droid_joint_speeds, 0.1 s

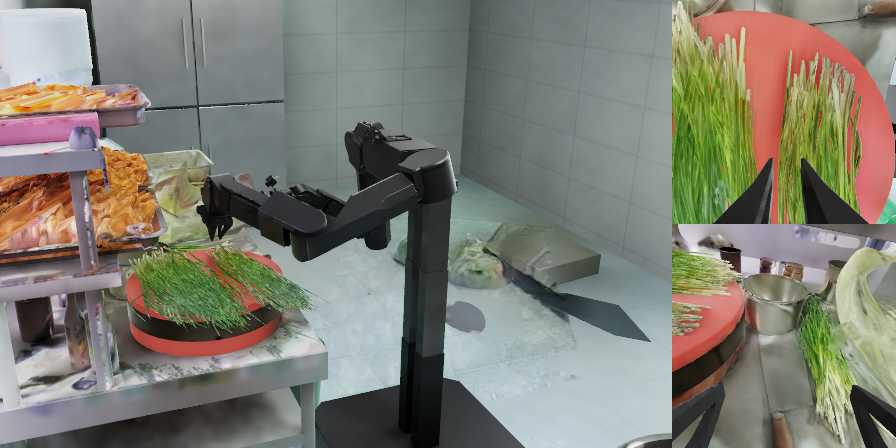R joints 13 17 -13 -133 -13 0 49, 465 -301 183, 95 -6 -30, -2 -99 15, 99. L joints 74 -8 -64 66 73 -28 -86, 633 -60 222, 6 -33 -94, -99 -16 0, 21. Torso joints 60. Base. Camera 960 1729 909, -34 -88 -34, -93 36 0

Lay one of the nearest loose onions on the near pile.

[0.00, 0.00, 0.00, 0.00, 0.00, 0.00, 0.00, 0.01, 0.00, 0.00, 0.00, 0.00, 0.00, 0.00, 0.00, 0.79, 0.000, 0.050, -0.009, 0.00]
